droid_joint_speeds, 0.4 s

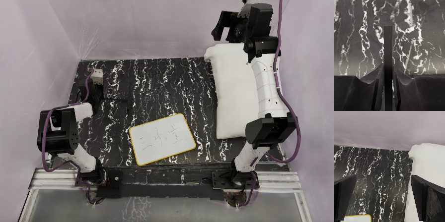R joints 2 99 117 -37 -14 9, 486 -238 419, 91 28 -30, 22 -95 -21, 90. L joints 6 93 43 24 -1 13, 439 359 103, 89 11 -44, 2 -98 -21, 12. Camera -187 -30 926, 51 3 -86, 1 -100 -3

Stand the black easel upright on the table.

[0.00, 0.00, 0.00, 0.00, 0.00, 0.00, 0.00, 0.10, 0.19, -0.26, 0.51, 0.20, -0.21, 1.00]
